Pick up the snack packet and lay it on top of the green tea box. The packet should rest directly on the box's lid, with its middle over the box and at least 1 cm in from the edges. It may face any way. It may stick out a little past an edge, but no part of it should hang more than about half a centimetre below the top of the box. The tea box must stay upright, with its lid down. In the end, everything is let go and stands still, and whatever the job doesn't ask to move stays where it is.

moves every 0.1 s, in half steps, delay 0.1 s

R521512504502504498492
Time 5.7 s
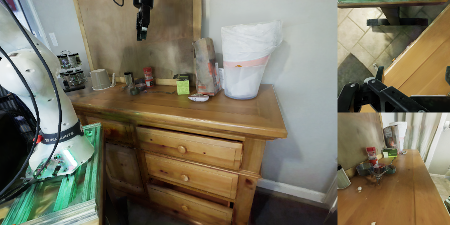C527 R470510430480596483468510594087e387436375

R539526508502508498492
R578548515505522493494
R609568520507534489500
R632582525509546487500
R640588528510554485500
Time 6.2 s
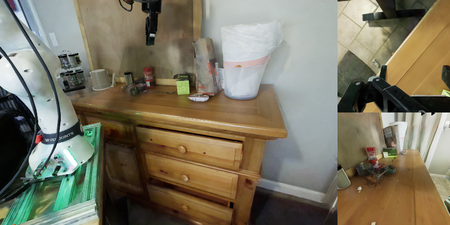C527 R482518432483598489480508598079e394435378

R644590530512560482500
R645588534512564481500
R641590534514566480500
R639592536514566480500
R631598535514560482500
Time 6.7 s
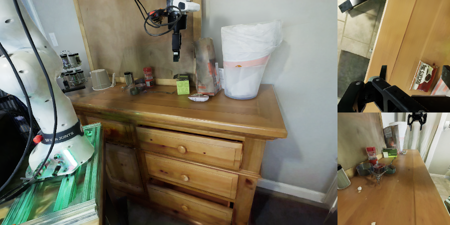C527 R509536438494600501518500598079e411436383

R625604536512556484500
R606606532509544489500
R590606530505532491500
R567592522501520494500
R548578519500512496500
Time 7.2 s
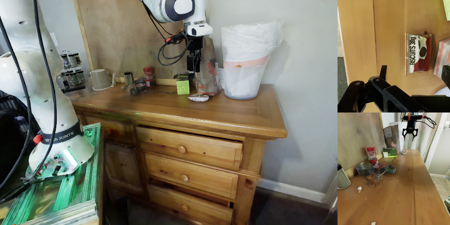C527 R526556443502600508542492590079e428441387

R532546512500506496500
R521520508
R514502502
R510494501
R506494499
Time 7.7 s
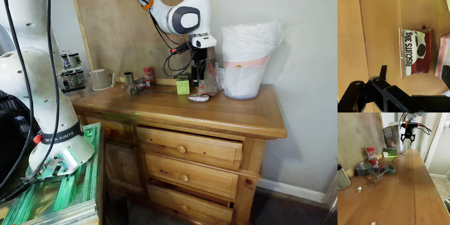C527 R530563445503600508544491590079e435444389

R504496500
hold
hold
hold
hold
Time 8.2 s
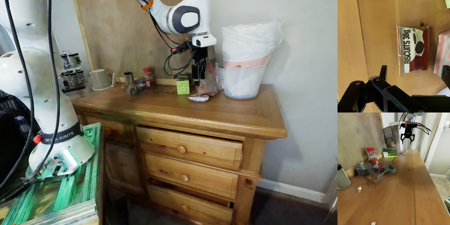C527 R531562445504600508544491589079e434444389

hold
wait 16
R507520507
R516542516500496500500
R518566520
R521586524502494502500
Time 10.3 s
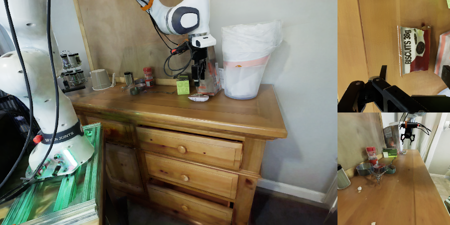C527 R531565446505600508543491590079e436445390

R520594520
R520594518
R520582514
R520570514
R520554514
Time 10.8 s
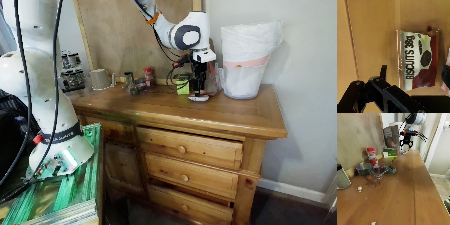C527 R531579447504600508542491590079e443449392

R519544512
R519530512
R517522510
R517516510
R517514510
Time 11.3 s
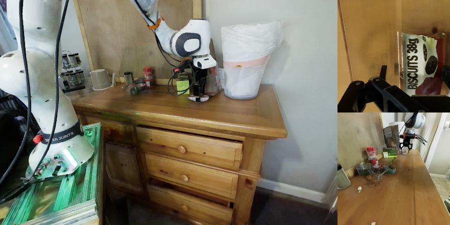C527 R531583448504600508542491590079e446452394

R517514510
R517514508
R513514507500500500460
R509510505500500500460
R504506504500500500460
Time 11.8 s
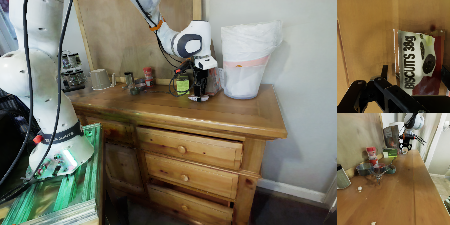C527 R533585449504600509542491590067e447453394

R502500502500500500460
R498502500500500500460
R498502498498500500460
R498502498498500500460
hold
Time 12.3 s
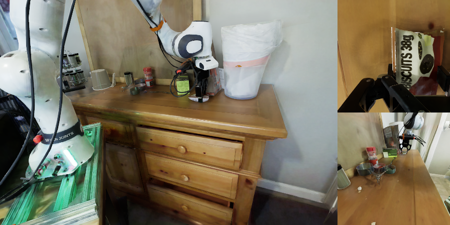C527 R534585449504600508541491591062e448453394

hold
hold
hold
hold
hold
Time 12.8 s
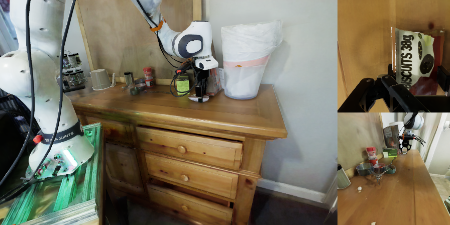C527 R534585449504600508542491590062e447453395

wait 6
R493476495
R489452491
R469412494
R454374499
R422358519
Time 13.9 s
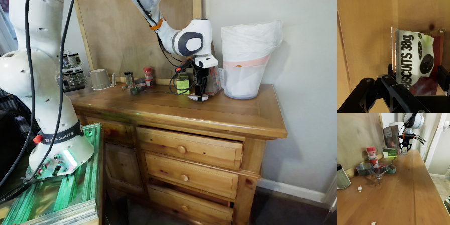C527 R533580448503600506542493591061e443451394

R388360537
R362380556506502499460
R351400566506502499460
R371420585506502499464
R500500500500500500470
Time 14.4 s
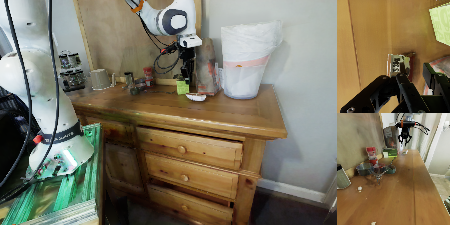C527 R514561460504600506541493591021e430442392

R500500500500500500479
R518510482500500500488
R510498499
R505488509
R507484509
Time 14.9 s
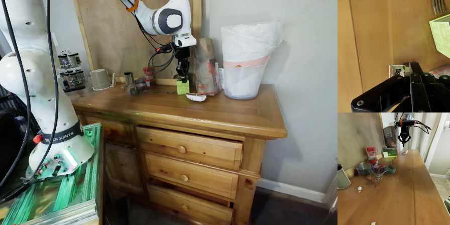C527 R513563458503600505543495590000e428442392

R507484509
R528490497502500498540
R548498480500504500540
R570512464496510502540
R585528450495514507540
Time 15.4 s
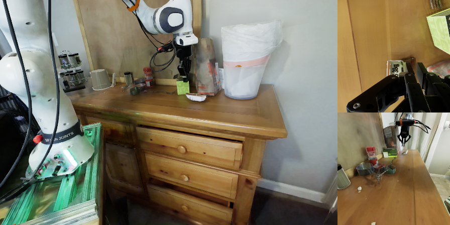C527 R517562457504600505544494590020e430443392

R579534455495514507540
R570536464495512507540
R546524481496508504540
R525512493496504504533
R510502499498502502525
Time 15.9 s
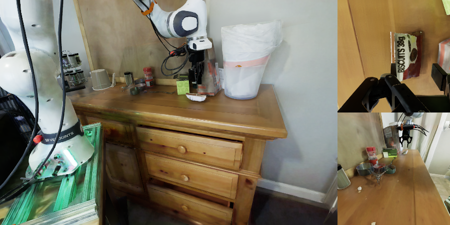C527 R528567450502600502549497587059e437446393

R504496500498502502517
R500494500498502502508
R500496498
hold
hold
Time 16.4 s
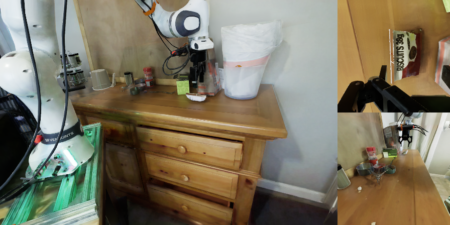C527 R529567450501600501550498587080e439447393

hold
hold
R501520494500502500500
R503540488500506502500
R504560485
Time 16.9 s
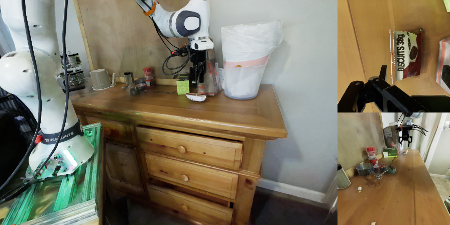C527 R529568450500600501551499586080e439448394

R506574485500506500500
R509576489
R507572493
R506560497
R504550500
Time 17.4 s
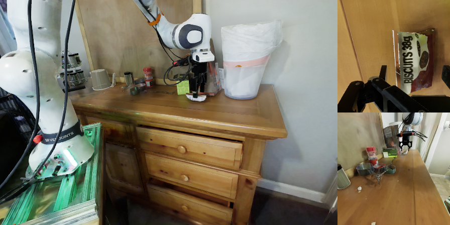C527 R529582448498600499553502585080e445452395

R504536500
R504526498
R504516498
R504510498
R502506498
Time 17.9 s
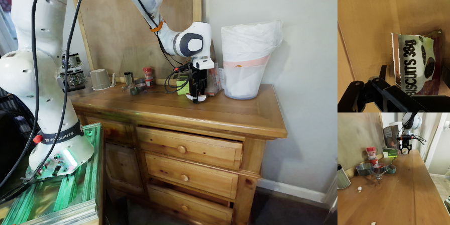C527 R529587448498600500553502585080e448454396

R502504498
R502504498
R502504498
R502504498
hold
hold
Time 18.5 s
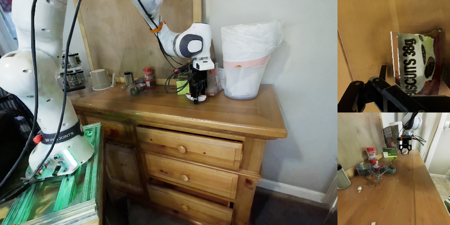C527 R530588447499600500553500585080e448454396

hold
R498496500
R496496498
R496496498
R496496498
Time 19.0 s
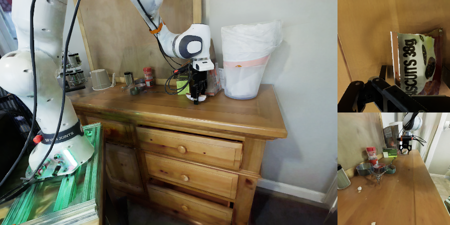C527 R530588448500600501553499585080e448454397

R493494493498500500500
R490494487496500502500
R486492480491500505500
R483488472487500508500
R476486463481500512500
R473484459476500517500
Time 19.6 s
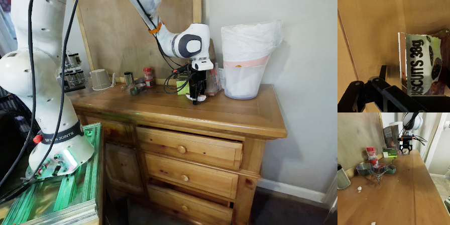C527 R528587445498600496553504585080e447454397

R473482457474500519500
R477482460472500519500
R482482464474500517500
R486482469476500517500
R491486477480500514500
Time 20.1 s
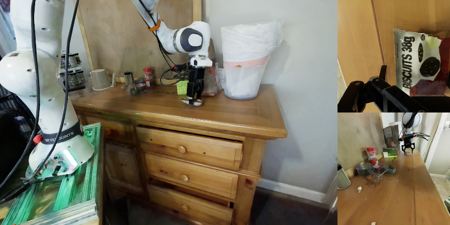C527 R522585436488597480552523583080e446453398

R496490482481500512500
R503496490487500510500
R508500497493500507500
R510504501497500506500
R510504503496500504500
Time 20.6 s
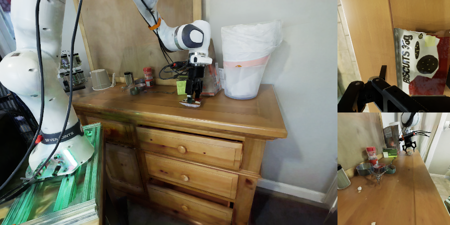C527 R520583434485595474551530581080e446453399

R508504503
R509504505
R509504505
R507504505
R504502504
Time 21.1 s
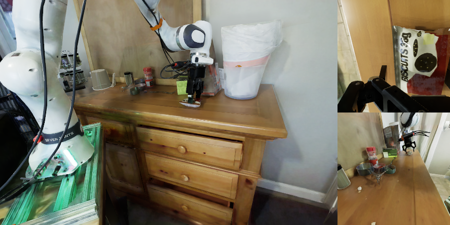C527 R521583434483595472550532580080e447455399

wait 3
R496498498
R496498498
R496498498
R496498498
R496498498
R496498498
R496498498
R496498498
R496498498
R496498498
hold
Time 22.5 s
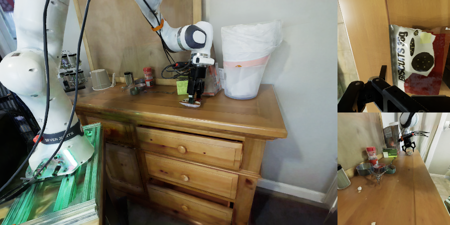C527 R522584434483594472550533580080e448455400

hold
hold
hold
hold
hold
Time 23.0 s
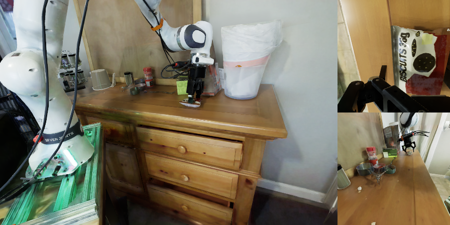C527 R521583434483595472550533580080e447455400

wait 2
R502504502508500497500
R502504504513500492500
R499506506521498488500
R493504509526498485500
R487502512530498484500
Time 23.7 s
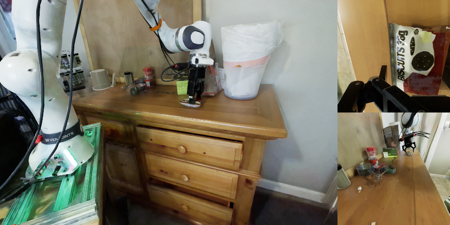C527 R523585435489597478550524583080e445453398

R485500512532500484500
R485500510529500487500
R487498508525502489500
R489498507517502494500
R493496507512502499500
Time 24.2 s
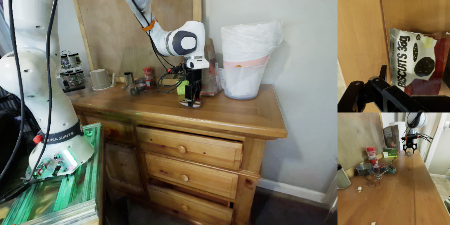C527 R521585436498600493549507587080e441449394

R495496507508502499500
R499496508508504501500
R499498508506504501460
R501498506504504502460
R502500504502502500460
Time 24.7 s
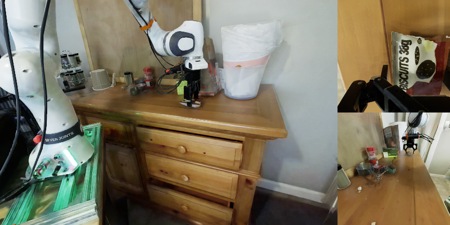C527 R520585436498600496550504586068e440448393

R502500504502500500460
R500502502502500500460
R500504502500500500460
R500504500500500500460
hold
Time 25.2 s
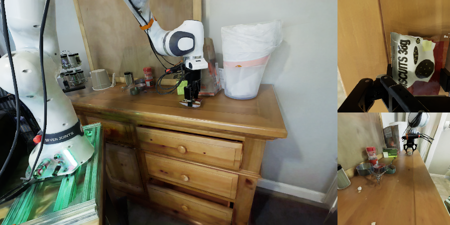C527 R521585437499600497550504586064e439447392

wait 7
R500484500
R500468500
R495434507
R491404511
R469382532
R451374550498498502490
R432384570498494502490
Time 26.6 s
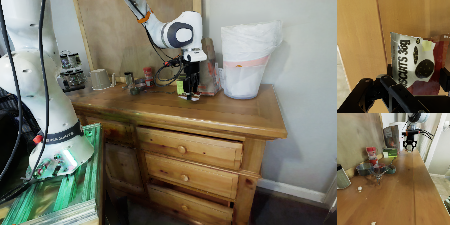C527 R519575440499600497550503587064e434444391

R419400584498494502490
R418414594498494502490
R421424598496494502490
R450438608496494500490
R479448617496494500490
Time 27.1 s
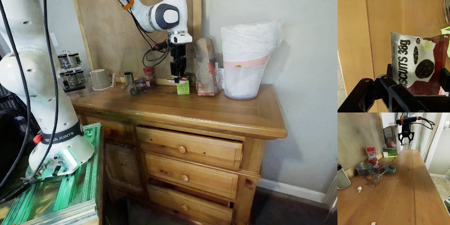C527 R504559460499600498542502591064e425441392

R520466620496494502490
R552484623496496502490
R571504613494498503490
R578520604492500501490
R566532579492504501490
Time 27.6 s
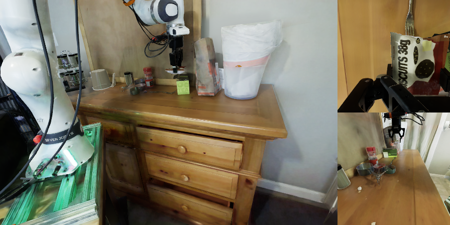C527 R508554481499600500536501593064e431445399

R551536560492504501490
R534524534492506501490
R524508517492506499490
R519496506492504497490
R514488500492504497490
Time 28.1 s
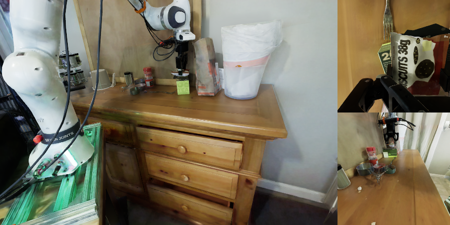C527 R513560488497600500536501593064e439452405

R512488497492504497490
R510490497492504497490
R510494497494504497490
R508498499
R506502497
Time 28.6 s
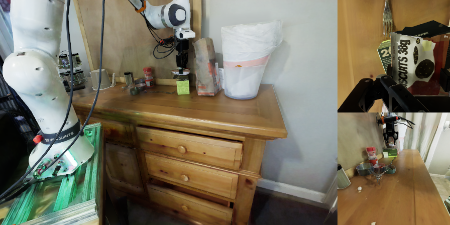C527 R514559488499600497538503593064e440452406

R504504498
hold
hold
hold
hold
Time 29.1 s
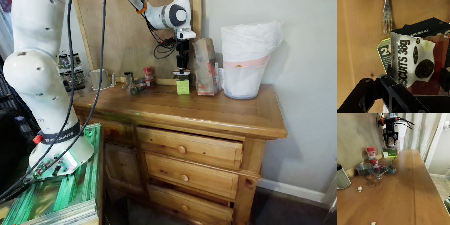C527 R514559488499600496538504592063e440453407

hold
R498508502
R496518502
R498524502
R498528504
R500526504
R502522504
R502516504
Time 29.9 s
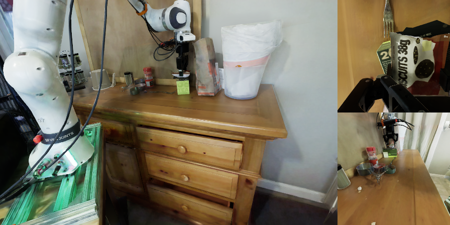C527 R513563488498600495538505592063e441454407

R504510504
R502506504
R502504504
R502504504
R502504504
R502506502
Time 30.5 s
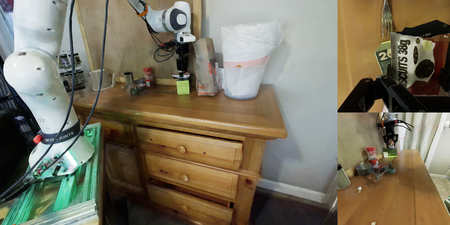C527 R514563489498600496538504592063e441454408

R500506498
R498504496
R498502496
hold
hold
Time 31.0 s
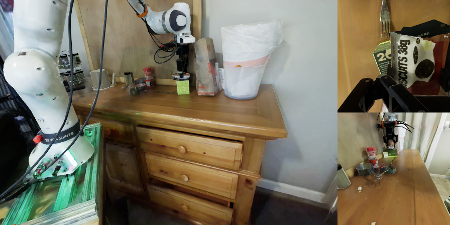C527 R514565489499600496538504592063e441454408

R500496498
R500496498
R500496498
R500496498
R500496498
R500496498
R500496498
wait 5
R498500498500500502524
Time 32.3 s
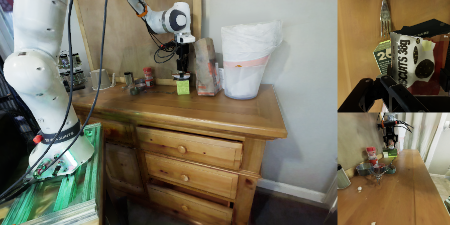C527 R514564489499600497538503592063e441454407

R498500500500500502524
R498500500500500502524
R498500500500500502517
R498500500500500502509
hold
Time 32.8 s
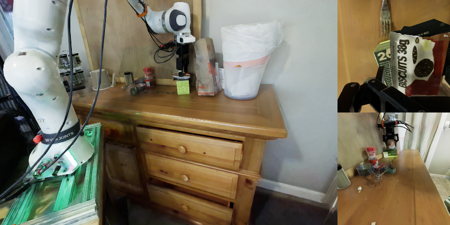C527 R514564489499600496538504592087e441454407

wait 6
R498484502
R500466502
R498434500
R498408498
R493398495
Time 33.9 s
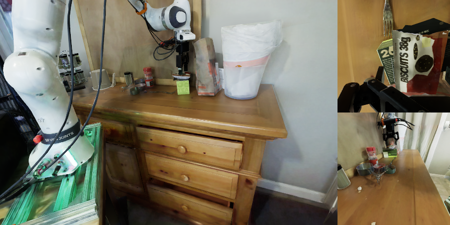C527 R514558488499600496539504592087e439452406

R491400489
R491420489
R491438489
R495466495
R498486500
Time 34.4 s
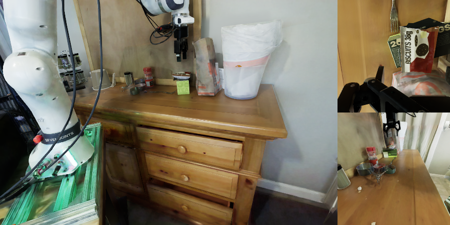C527 R512542485499600496539504592087e434448403

R500498504
R501502506
R501502506
R501502506
R500504504
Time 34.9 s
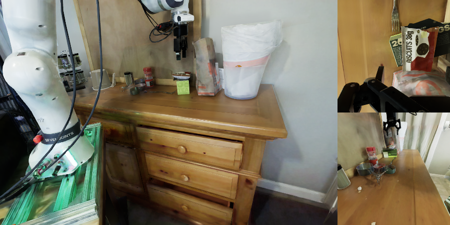C527 R512541485499600496538504592087e434447402

R502504504
R502504504
R502504504
R502502504
R502502504
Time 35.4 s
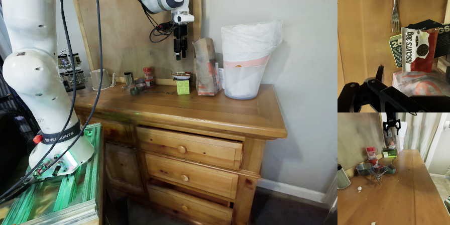C527 R512542485498600496538504592087e434447402

R502500504
R502498504
R502498502
hold
hold
